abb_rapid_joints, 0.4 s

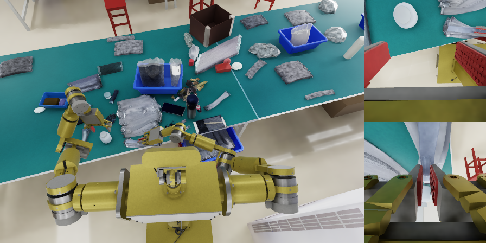R joints -65 114 -154 65 29 -49 -21, 419 231 42, 9 77 -63, -99 12 0, 9. L joints -137 -71 118 -117 -59 140 -59, 413 418 220, 1 0 -100, -1 -100 0, 81. Camera -147 -17 1235, 51 -3 -86, -5 -100 0
T_ROB_R: MoveAbsJ [-64.8,114.0,-154.0,65.3,28.9,-48.7,-20.7], vmax, fine, tool0;
T_ROB_R: g_MoveTo 8.8;
T_ROB_L: MoveAbsJ [-137.5,-70.5,118.1,-116.5,-58.6,140.0,-58.5], vmax, fine, tool0;
T_ROB_L: g_MoveTo 81.0;

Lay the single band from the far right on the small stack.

T_ROB_R: MoveAbsJ [-65.1,113.7,-154.1,65.7,28.6,-48.5,-20.7], vmax, fine, tool0;
T_ROB_R: g_MoveTo 23.6;
T_ROB_L: g_MoveTo 82.6;
